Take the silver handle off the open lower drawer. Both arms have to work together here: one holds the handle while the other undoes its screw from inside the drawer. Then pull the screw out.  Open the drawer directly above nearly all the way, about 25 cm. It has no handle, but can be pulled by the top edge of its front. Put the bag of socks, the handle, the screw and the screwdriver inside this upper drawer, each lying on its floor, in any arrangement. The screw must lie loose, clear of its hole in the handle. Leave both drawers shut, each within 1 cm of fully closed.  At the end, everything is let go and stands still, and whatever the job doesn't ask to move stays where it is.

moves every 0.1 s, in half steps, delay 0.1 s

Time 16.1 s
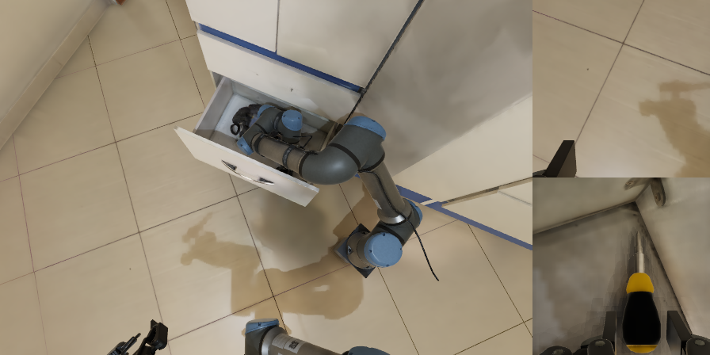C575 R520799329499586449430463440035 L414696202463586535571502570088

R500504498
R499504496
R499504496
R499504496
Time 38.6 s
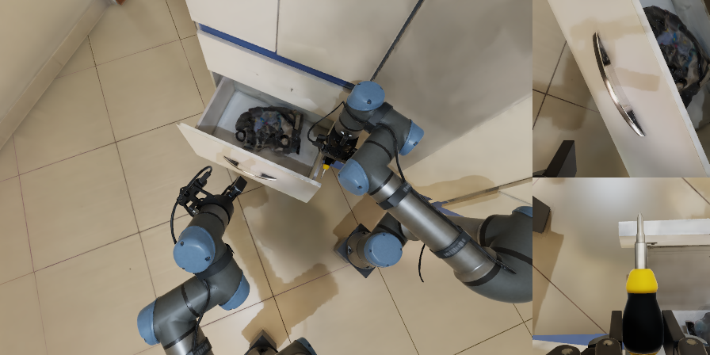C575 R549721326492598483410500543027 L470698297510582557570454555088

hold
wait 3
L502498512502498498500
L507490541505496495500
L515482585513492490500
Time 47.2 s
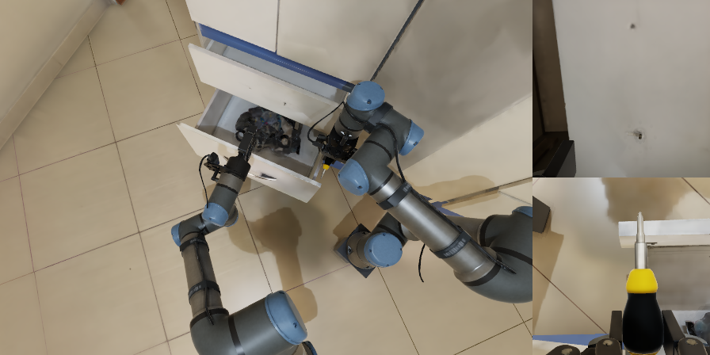C575 R549721326492598483410500543027 L486711348537507593509401504088

L469526418514500502500
L479520430512500502500
L486516448509500503500
L493510467
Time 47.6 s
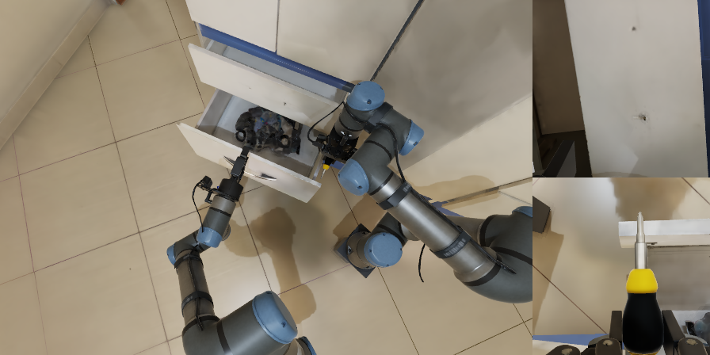C575 R549721326492598483410500543027 L480716333536499593510401495088

L497504484
L501500496
L500498500
hold
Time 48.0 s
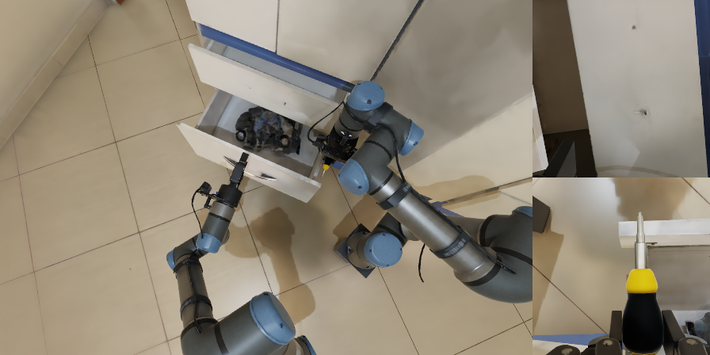C575 R549721326492598483410500543027 L480717330536498593511401494088

hold
L496518501500498500500
L486564500499494496500
L473630496497486492500
L468682487494480489500
L469708470494478489500
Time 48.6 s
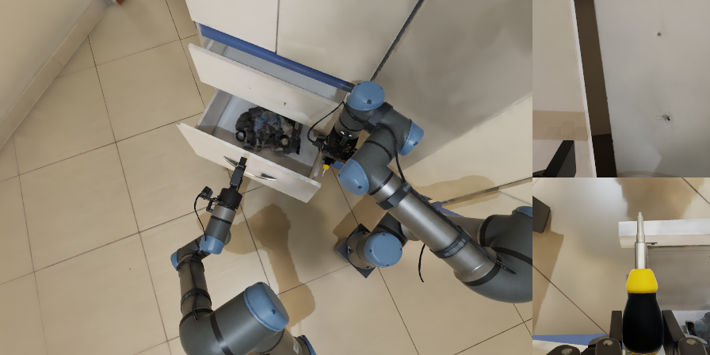C575 R549721326492598483410500543027 L476735330530498596508400496088

L475708455494478487500
L481686446494478489500
L490648447494482491500
L496594460497488494500
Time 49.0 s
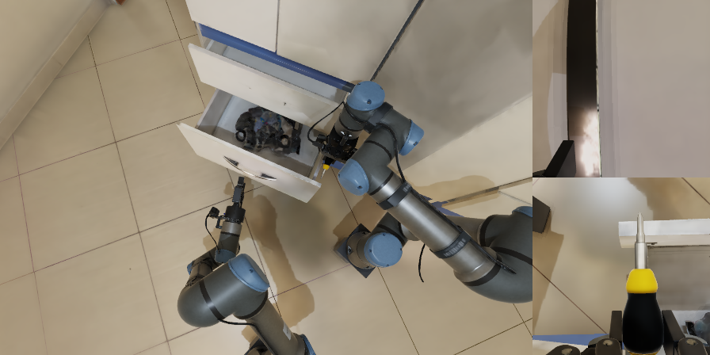C575 R549721326492598483410500543027 L473769321516500599502400500088

L499544480499494496500
L499512496
L500504500
hold
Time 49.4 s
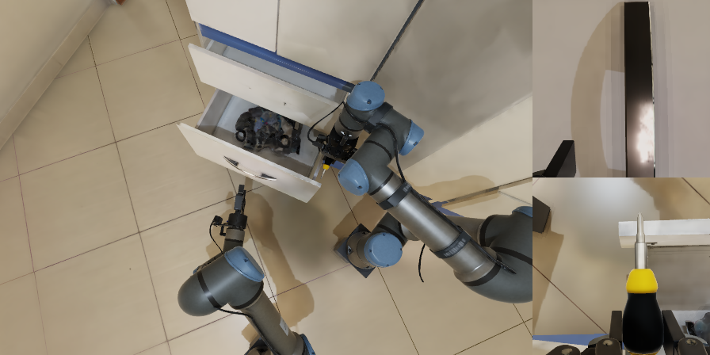C575 R549721326492598483410500543027 L473774318514500599500400500088

hold
hold
hold
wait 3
L502500510500500500477
